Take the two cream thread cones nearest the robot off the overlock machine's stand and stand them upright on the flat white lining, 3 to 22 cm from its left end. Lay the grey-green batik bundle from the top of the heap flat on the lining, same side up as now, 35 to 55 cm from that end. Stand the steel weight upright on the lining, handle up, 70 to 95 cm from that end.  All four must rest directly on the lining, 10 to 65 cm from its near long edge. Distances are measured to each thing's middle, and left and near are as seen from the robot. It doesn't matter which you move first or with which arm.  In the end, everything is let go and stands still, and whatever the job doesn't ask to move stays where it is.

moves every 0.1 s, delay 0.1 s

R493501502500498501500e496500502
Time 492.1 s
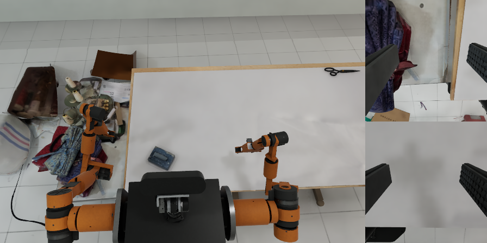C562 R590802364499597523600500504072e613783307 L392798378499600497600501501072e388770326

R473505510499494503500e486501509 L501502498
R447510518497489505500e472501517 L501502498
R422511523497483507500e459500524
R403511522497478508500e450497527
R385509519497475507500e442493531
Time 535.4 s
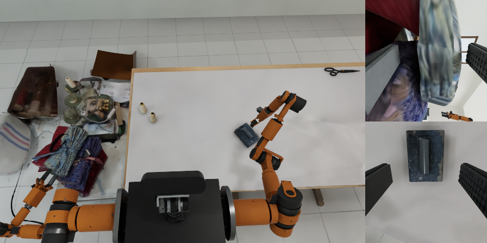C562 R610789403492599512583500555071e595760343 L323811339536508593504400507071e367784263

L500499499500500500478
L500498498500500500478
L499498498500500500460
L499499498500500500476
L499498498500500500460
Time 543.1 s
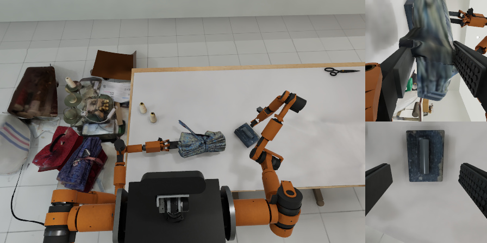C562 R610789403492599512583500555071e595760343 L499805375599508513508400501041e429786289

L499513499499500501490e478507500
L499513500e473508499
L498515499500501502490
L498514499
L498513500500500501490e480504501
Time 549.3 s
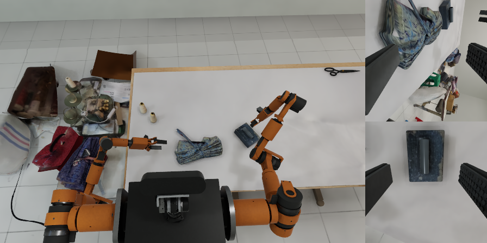C562 R610789403492599512583500555071e595760343 L477801372589543512543410505071e388789291

done
